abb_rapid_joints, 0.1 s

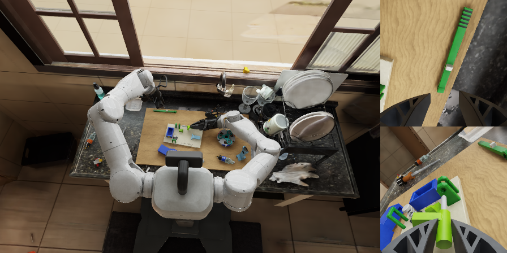R joints -30 -49 -1 -65 80 12 61, 433 -18 53, -7 96 -26, 80 -10 -59, 14. L joints 154 65 -123 -65 103 -18 54, 544 167 116, 7 -32 -95, 97 26 -1, 39. Camera -178 -25 1209, 47 2 -88, 6 -100 1
T_ROB_R: MoveAbsJ [-29.6,-49.0,-0.9,-65.3,80.3,12.3,61.1], vmax, fine, tool0;
T_ROB_R: g_MoveTo 13.7;
T_ROB_L: MoveAbsJ [154.0,64.7,-123.1,-65.2,103.4,-18.0,54.1], vmax, fine, tool0;
T_ROB_L: g_MoveTo 38.6;

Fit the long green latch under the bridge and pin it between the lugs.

T_ROB_R: g_MoveTo 0.0;
T_ROB_L: MoveAbsJ [155.6,66.9,-122.9,-61.6,105.5,-14.7,57.2], vmax, fine, tool0;
T_ROB_L: g_MoveTo 37.8;
